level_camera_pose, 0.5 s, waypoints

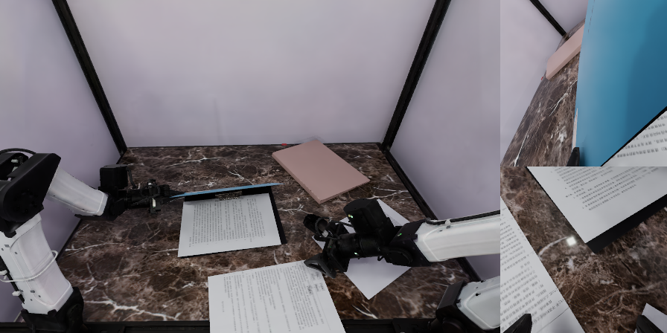R 157 616 384, -66 68 33, 46 2 89, 84. L -227 562 545, 90 26 36, 14 61 -78, 6. Camera 657, -2 64 77, 100 2 0
R539654346434568533546502589084 L443640386590526536514561422006

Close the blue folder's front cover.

R537647351432558545556500583085 L446645378585537537487583446041
